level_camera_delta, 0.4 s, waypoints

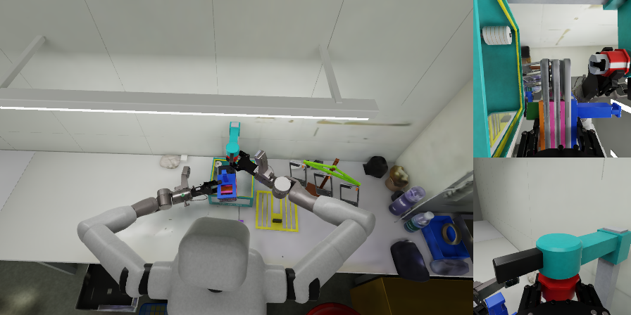R -6 942 660, -80 -1 60, 60 0 80, 46. L -64 1059 573, 96 -12 25, -12 -99 -2, 50. Camera 1235, 1 82 57, 100 -1 0

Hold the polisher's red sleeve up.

R500500500500500500454 L484503539499493507458
